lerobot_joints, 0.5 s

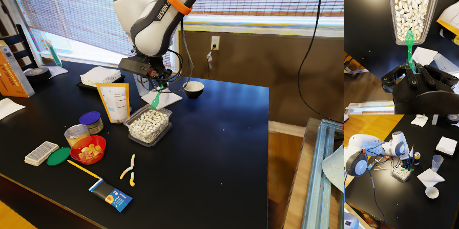R joints 25 31 -20 -105 -15 131 107, 640 -1 183, 1 -37 -93, 100 1 0, 17. Camera 201 499 515, 50 -63 -59, -80 -60 -5
{"j1.pos": 24.8, "j2.pos": 30.7, "j3.pos": -20.4, "j4.pos": -105.0, "j5.pos": -14.5, "j6.pos": 131.0, "j7.pos": 106.5, "grip.pos": 20}

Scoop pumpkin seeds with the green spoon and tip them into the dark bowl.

{"j1.pos": 28.2, "j2.pos": 35.7, "j3.pos": -22.5, "j4.pos": -101.6, "j5.pos": -22.7, "j6.pos": 128.3, "j7.pos": 113.8, "grip.pos": 0}
